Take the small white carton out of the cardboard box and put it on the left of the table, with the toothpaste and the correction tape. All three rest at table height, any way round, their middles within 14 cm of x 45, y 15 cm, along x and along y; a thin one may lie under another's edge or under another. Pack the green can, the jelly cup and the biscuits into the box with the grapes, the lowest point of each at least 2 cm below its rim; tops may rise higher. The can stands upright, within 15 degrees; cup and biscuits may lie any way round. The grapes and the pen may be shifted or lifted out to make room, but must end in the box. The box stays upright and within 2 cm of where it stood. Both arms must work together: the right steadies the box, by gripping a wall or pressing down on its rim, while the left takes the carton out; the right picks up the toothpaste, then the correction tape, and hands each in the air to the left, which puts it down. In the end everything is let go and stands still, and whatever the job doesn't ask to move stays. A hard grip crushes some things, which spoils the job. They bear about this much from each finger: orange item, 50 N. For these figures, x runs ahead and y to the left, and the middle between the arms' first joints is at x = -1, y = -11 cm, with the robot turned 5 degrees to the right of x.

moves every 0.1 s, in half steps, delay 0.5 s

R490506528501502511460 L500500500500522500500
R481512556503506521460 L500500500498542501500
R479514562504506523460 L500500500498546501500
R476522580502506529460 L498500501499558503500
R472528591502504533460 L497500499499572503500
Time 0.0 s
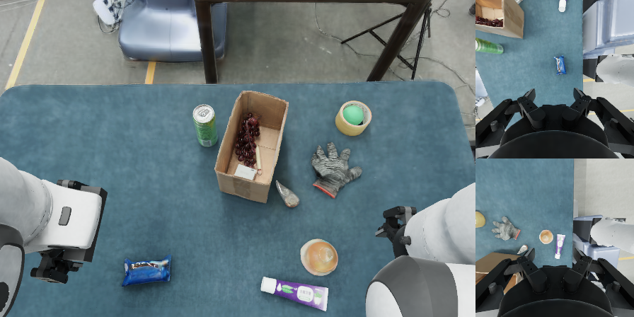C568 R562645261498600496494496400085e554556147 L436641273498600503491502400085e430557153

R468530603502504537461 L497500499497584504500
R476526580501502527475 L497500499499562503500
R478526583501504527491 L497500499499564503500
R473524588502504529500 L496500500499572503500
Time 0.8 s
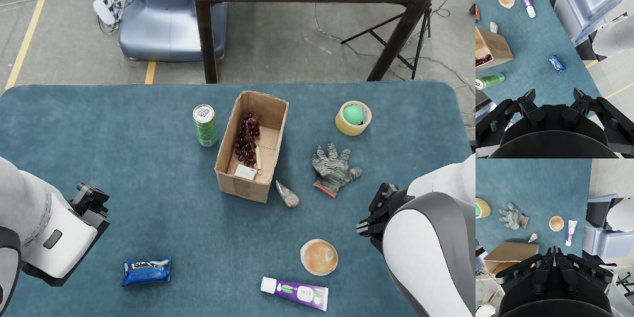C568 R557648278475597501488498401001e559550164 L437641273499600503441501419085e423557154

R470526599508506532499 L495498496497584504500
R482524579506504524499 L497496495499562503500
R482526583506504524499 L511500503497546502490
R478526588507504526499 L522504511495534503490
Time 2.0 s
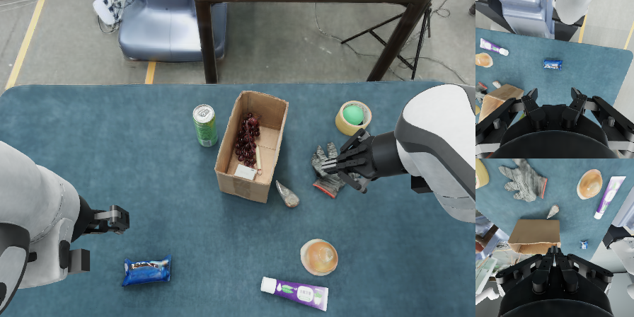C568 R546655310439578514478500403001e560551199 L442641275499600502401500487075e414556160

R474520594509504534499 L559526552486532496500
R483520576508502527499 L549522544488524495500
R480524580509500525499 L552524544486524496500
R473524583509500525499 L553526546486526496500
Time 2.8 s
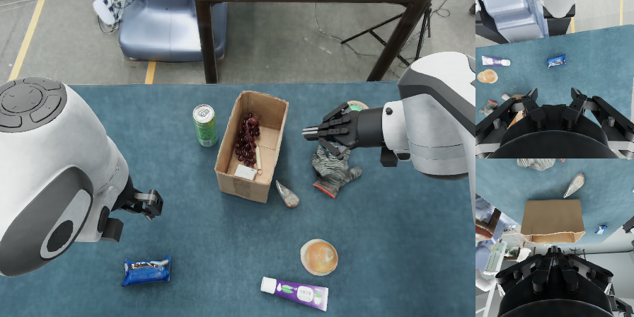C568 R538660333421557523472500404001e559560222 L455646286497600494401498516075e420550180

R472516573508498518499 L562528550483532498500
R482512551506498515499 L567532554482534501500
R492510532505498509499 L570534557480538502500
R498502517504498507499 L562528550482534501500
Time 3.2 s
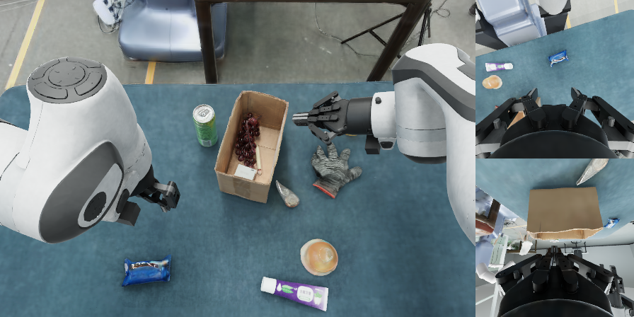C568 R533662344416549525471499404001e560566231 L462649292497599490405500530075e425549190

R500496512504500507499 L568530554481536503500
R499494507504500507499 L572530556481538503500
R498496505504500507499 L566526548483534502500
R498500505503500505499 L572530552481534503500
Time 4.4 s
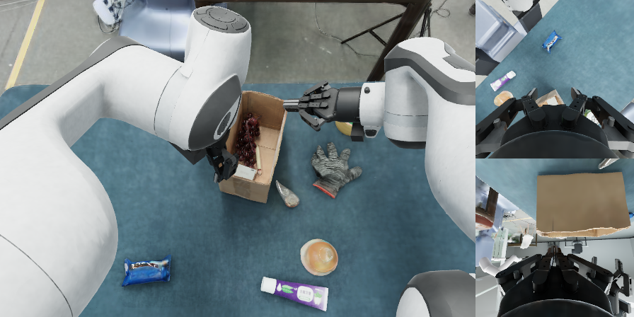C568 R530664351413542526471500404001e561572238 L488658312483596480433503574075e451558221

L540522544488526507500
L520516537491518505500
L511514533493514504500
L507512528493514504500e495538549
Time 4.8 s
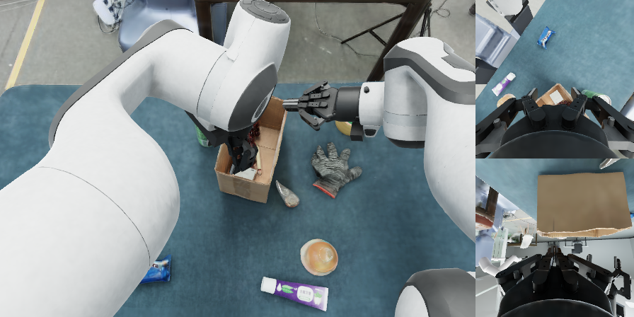C568 R530664352413542526471500404001e561572238 L498661318477595478445506584075e457564230

L511510524493516504500e494538547
L513510523493514504500
L511512524493512504500
L510514522493512504500
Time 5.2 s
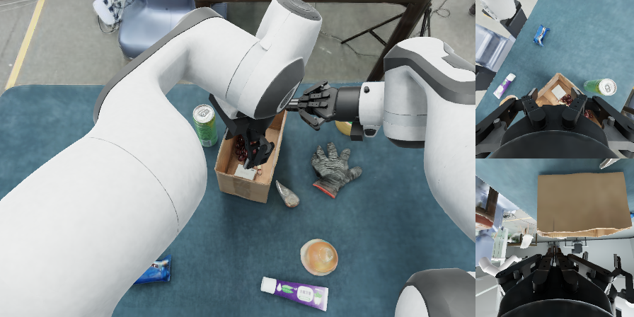C568 R530664352413542526471500404001e561572238 L503663322474594478453508588075e459570237

L512516521493512504500
L508514518493510504500
L502512515495508503500
L498510513497506502500e494524526
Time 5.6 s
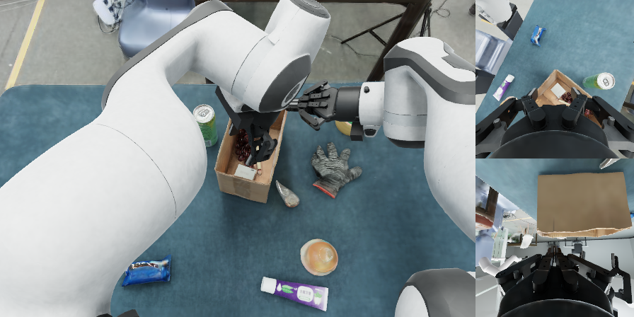C568 R530664352413542526471500404001e561572238 L505663323472594478457509590075e458572241

L494506510497504502500
L495506507
L495506507
L497508506
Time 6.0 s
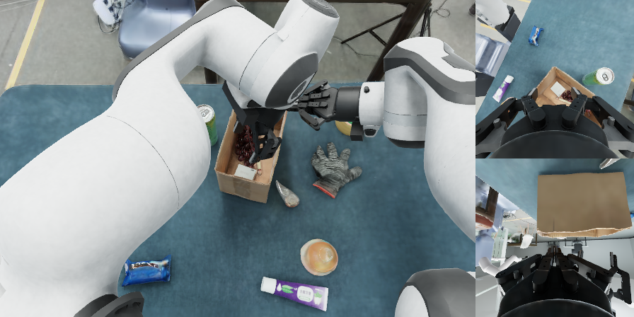C568 R530664352413542526471500404001e561572238 L507664325471593478460509591075e458575244

L500508504
L501504502
hold
hold
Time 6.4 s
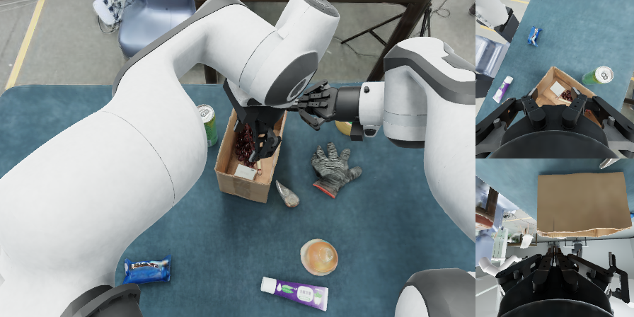C568 R530664352413542526471500404001e561572238 L506664326470593477461510592075e457577246

L499496498
hold
hold
hold
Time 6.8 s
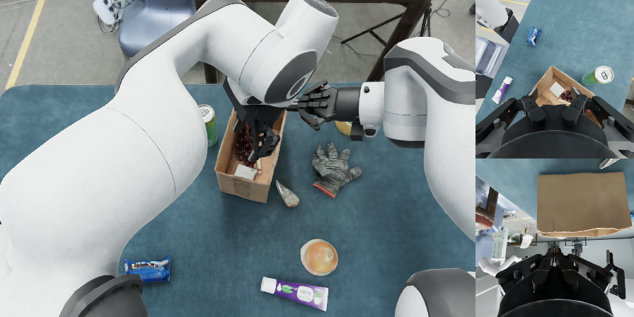C568 R530664352413542526471500404001e561572238 L506666326469592477462511592075e457578247

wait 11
R498514501 L497528499
R499530503500498500499 L496558500
R500532504 L497564502
R499538507 L498582505e486526528
R501540511 L501594511502496499500e484536536
R501540513 L509598511501494497500
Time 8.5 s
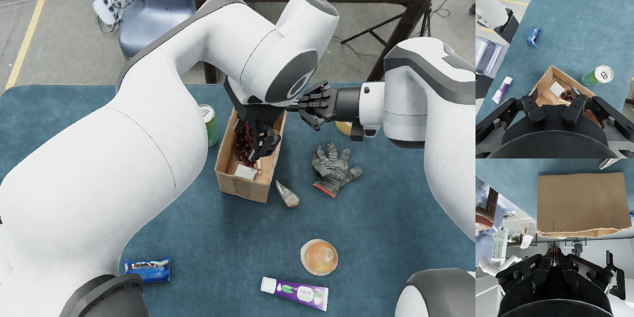C568 R530664351413542526471500404001e561572238 L506666326469592476462511592075e457578247

R501538513 L511608512500494496500
R500534516504498500499 L513612511503494496500
R501530518506498499499 L515602510503494496500e490552540
R502530520507498501499 L513598507503494496500e486552540
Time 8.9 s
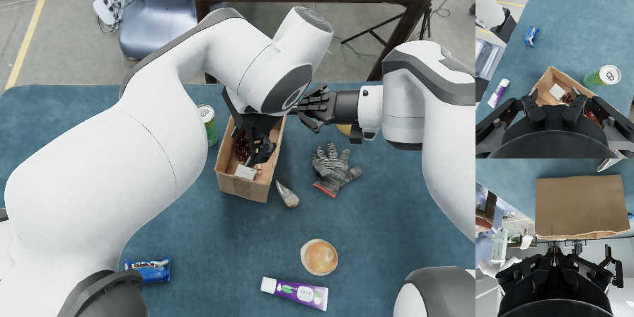C568 R530668350413542525472498404001e561573239 L504676325467592477463510592075e456580249

R500532521507498501499 L512596505503494496500
R501528522 L508596502502494495500
R501524522 L506592499503494496500
R502516524 L507570501501494497500
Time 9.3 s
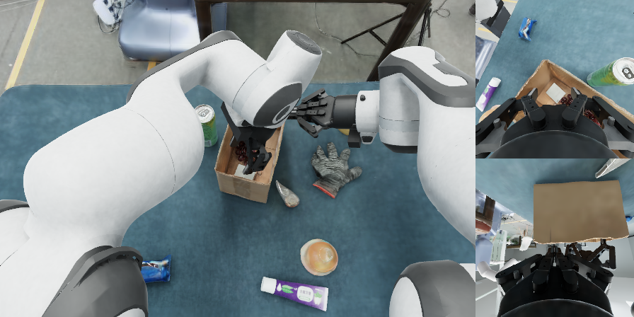C568 R530671350413543524472497404001e561574240 L503688325468592476463511592075e455584253

R501516522 L510558501502494499500e485540527
R501516522 L510552506503494498500e483540528
R501516522 L512552505503494496500
R502514520 L510554506500494496500
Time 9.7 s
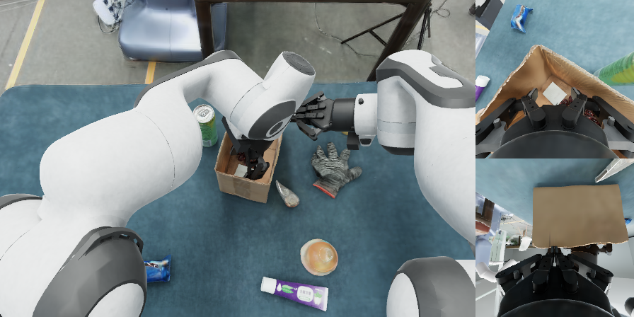C568 R530673349413543524473498404001e561575241 L503700325468592476463511592075e453589257

R502514515 L508550507500494496500
R500512509 L510540506501494497500
R502512503 L513532507501494497500e494530517
R501512502 L513526507501494497500e493528516
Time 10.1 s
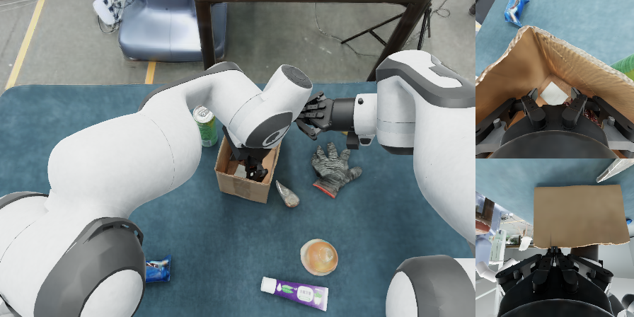C568 R530673351413542524473499404001e561576242 L503706324468592477463510592075e452592259

R502512499 L513524507501492497500
R502512499 L513524507503490494506
R502512499 L514522508506490490506
R502512499 L518522508507490484506
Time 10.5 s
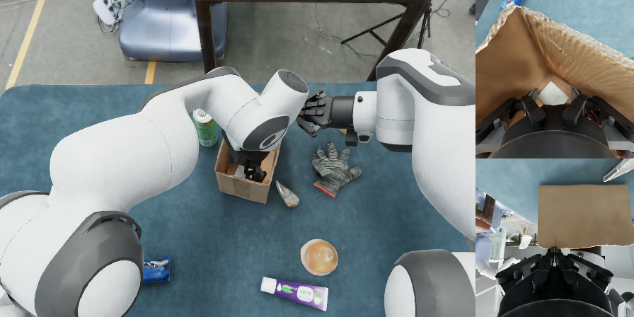C568 R530674352412541525473500404001e561577243 L503708324468592477463511592075e451594260

R502512499 L517518506507490484500
R502512499 L515516503507490484500e461502508
R502512499 L513512499507490484500e458500507
R502512499 L515512498509490484500
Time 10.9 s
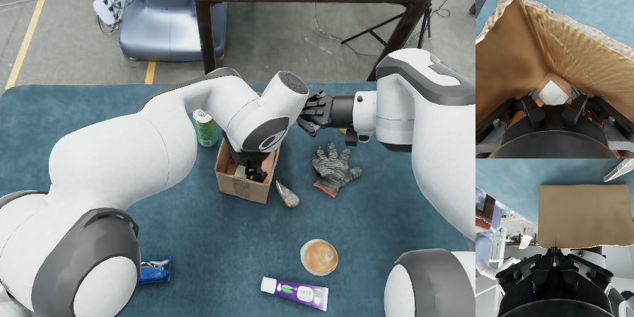C568 R530674352412541525473500404001e562577243 L504710324470593477462510592081e449595261

R502512499 L515514498508490482500
R502512499 L513516499508490482500
R502512499 L512514498509490484500
R502512499 L510510497508492489500
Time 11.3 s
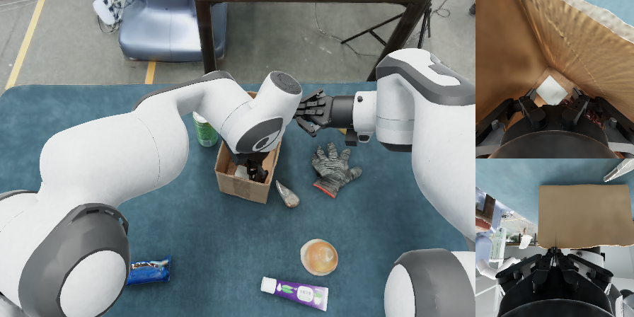C568 R530674352412541525473500404001e562577243 L506711325478595480459510591081e445594262

R502512499 L510508497505496493500
R502512499 L505506497
R502512499 L505506497
R502512499 L505506497
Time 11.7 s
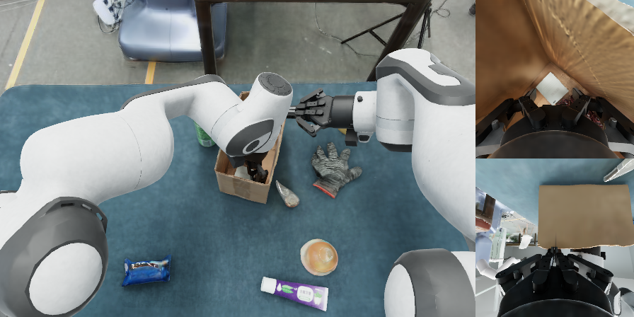C568 R530674352412541525473500404001e562577243 L507712326486597482457510590081e441594262

R502512499 L505506497
R502512499 L503506496
R502512499 L501504497
R502512499 L496504497
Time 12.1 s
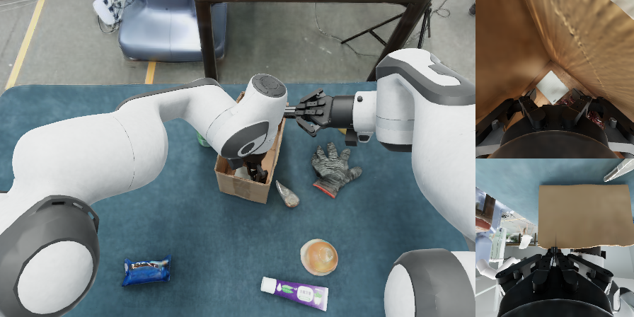C568 R530674352412541525473500404001e562577243 L508712326488598483456510589081e440593262

R502512499 L495502498
R502512499 L496500500
R502512499
R502512499
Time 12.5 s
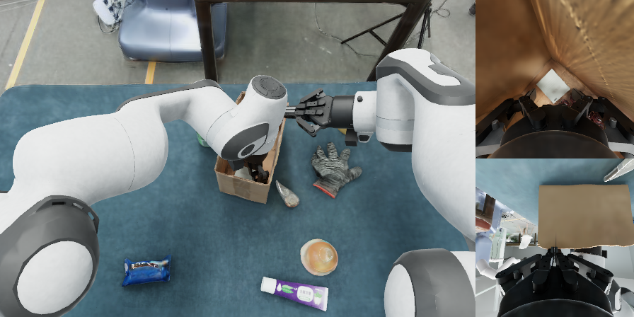C568 R530674352412541525473500404001e562577243 L509712326490598484456510589081e440593262

R502512499
R502512499 L497498504
R502512499 L500498504
R502512499 L500496504
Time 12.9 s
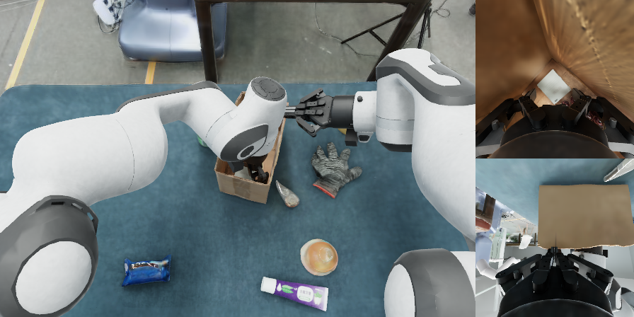C568 R530674352412541525473500404001e562577243 L509712325490598484456510589081e439593262

R502512499 L502496503
R502512499 L502496503
R502512499 L501498502
R502512499 L501498502
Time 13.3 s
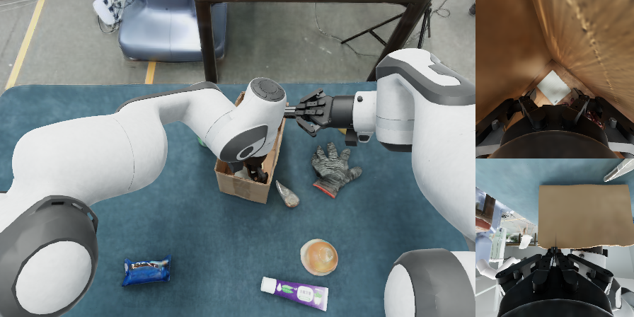C568 R530674352412541525473500404001e562577243 L508712325489598484455510589081e439593262

R502512499
R502512499
R502512499
R502512499 L500504500504496503500
R502512499 L498508497509494504500
R502512499 L497512495512492505500
R502512499 L496514489515492506500
R502512499 L495510487510494506500
R502512499 L493504488507496505500
R502512499 L493500492
R502512499 L494498494
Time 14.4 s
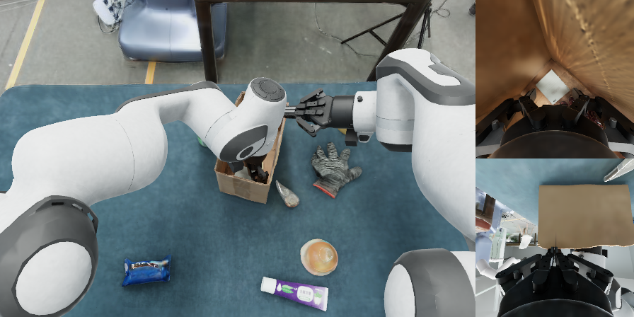C568 R530674352412541525473500404001e562577243 L508713326489598486453507588081e440592262

R502512499 L494500494
R502512499 L496502493
R502512499 L496502493
R502512499 L498500497
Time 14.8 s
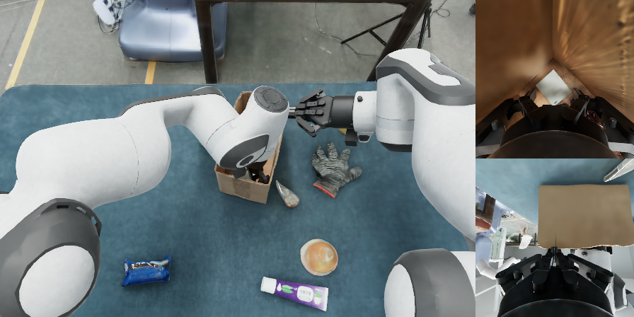C568 R530674352412541525473500404001e562577243 L508714325488599489451503587081e440591261

R502512499 L499500498500502500460
R502512499 L500500500500502500460
R502512499 L500500500500502500460
R502512499 L502504495497500499460
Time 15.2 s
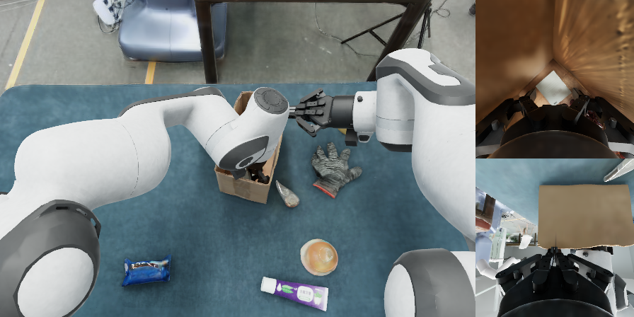C568 R530674352412541525473500404001e562577243 L508714325487599490450502587081e440591260

R502512499 L502510492497500499460
R502512499 L503508496497500499460
R502512499 L503508496497500499460
R502512499 L503508496
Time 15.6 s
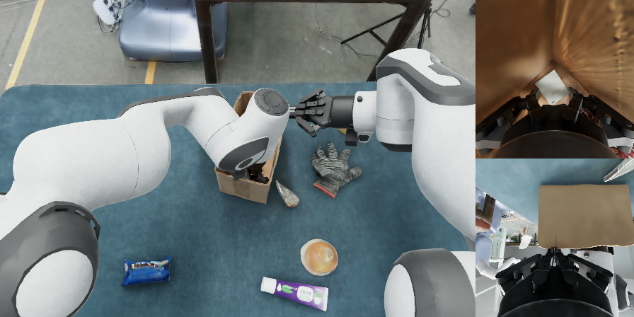C568 R530674352412541525473500404001e562577243 L507713325487599492451500587055e441590260

R502512499 L503508496
R502512499 L503508496
R502512499 L503508496
R502512499 L503508496
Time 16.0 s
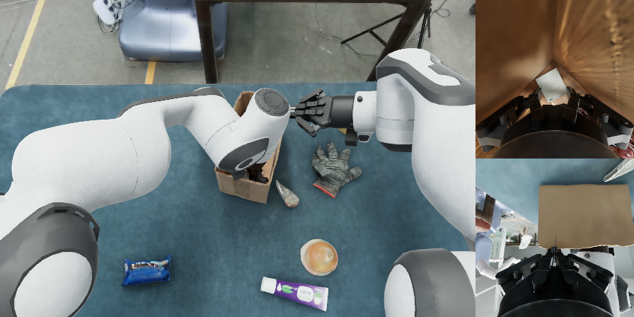C568 R530674352412541525473500404001e562577243 L507713325486599492451500587054e441589260

R502512499 L503508496
R502512499 L503508496
R502512499 L503508496
R502512499 L503508496
R502512499 L503508496
R502512499 L503508496
R502512499 L503508496
R502512499 L505504502
R502512499 L507498508
R502512499 L508482514497504499490
R502512499 L509466520497510499490
R502512499 L512446525497514499490
R502512499 L512428530497516499490
R502512499 L511402528499512498490
R502512499 L508384523499508498490
R502512499 L502394515
R502512499 L496386509
R502512499 L494382506
R502512499 L493392504e476462477
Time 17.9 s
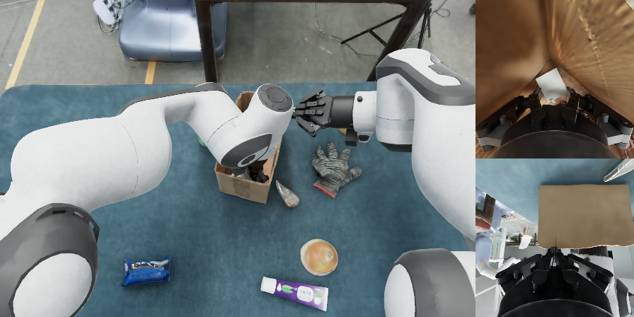C568 R530674352412541525473500404001e562577243 L509709327485599492457501590054e441588259

R502510499 L493386504e475462475
R502510499 L495380503
R502510499 L493376504
R502510499 L493392504
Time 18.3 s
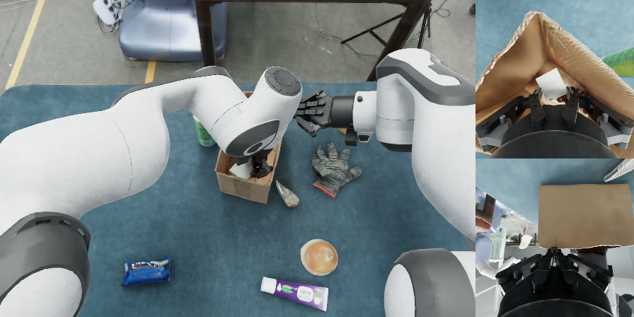C568 R530674352412541525473500404001e562577243 L510697328485599493458500591054e441584257

R502510499 L482392501496496497490
R502510499 L472390499496492497490
R502510499 L463386500496490497490
R502510499 L438410500498480497490e457458464
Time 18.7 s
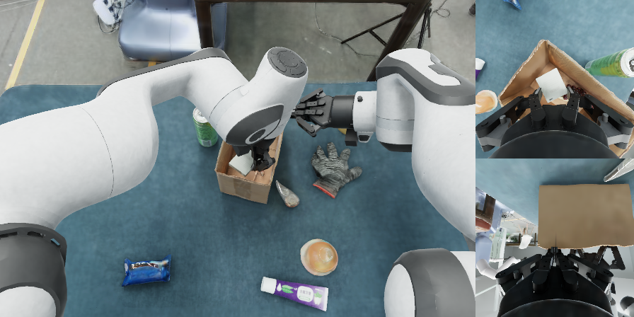C568 R530674352412541525473500404001e562577243 L510685329485599493458500591054e439580254

R502510499 L419434499498472497490e449460462
R502510499 L412460494498468497490
R502510499 L403480490498462497490
R502510499 L403488485499458498490
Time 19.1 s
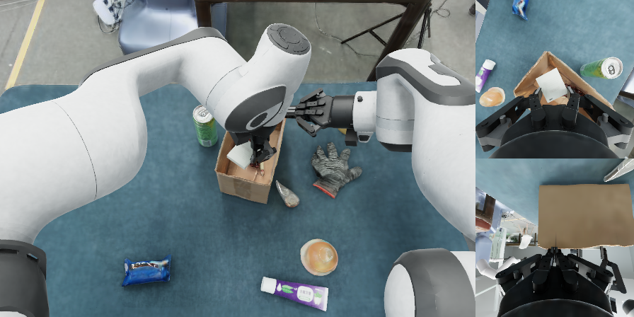C568 R530674352412541525473500404001e562577243 L508673329485599492455500589054e437576251

R502510499 L414488486501460497490
R501484497 L414490486502460499490
R501456497 L415496487503458498490
R501444497 L425496489504460500490
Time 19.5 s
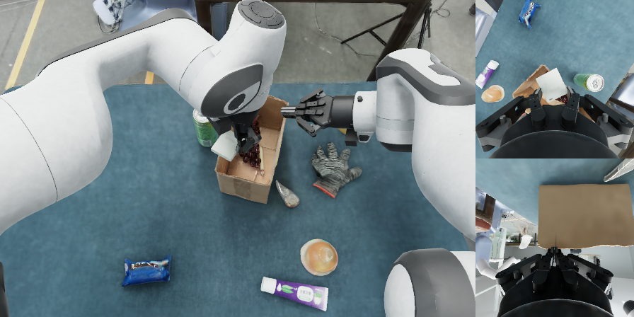C568 R530674352412541525473500404001e562577243 L496668331487599489443501582054e431573247

R503444464495500491540 L429504491504462500490
R504450429492500486540 L433510491504462500490
R507458398489500481540 L436514492503460498490
R507468377487500477540 L439520493503460498490
